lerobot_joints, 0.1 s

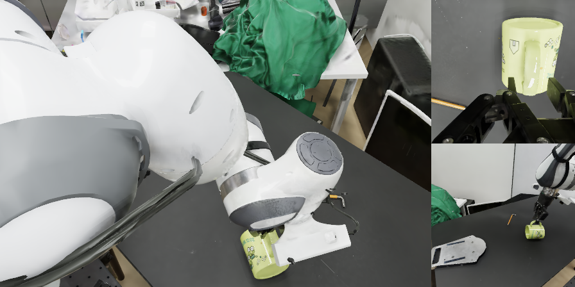R joints -40 8 29 -147 17 155 -88, 454 -64 129, 7 16 -99, -88 47 1, 41. Camera 94 -258 876, 45 46 -76, 71 -70 0
{"j1.pos": -40.0, "j2.pos": 7.6, "j3.pos": 29.2, "j4.pos": -146.8, "j5.pos": 17.4, "j6.pos": 155.0, "j7.pos": -88.5, "grip.pos": 46}

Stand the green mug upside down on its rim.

{"j1.pos": -49.5, "j2.pos": 7.9, "j3.pos": 33.7, "j4.pos": -148.3, "j5.pos": 50.0, "j6.pos": 150.7, "j7.pos": -123.2, "grip.pos": 46}
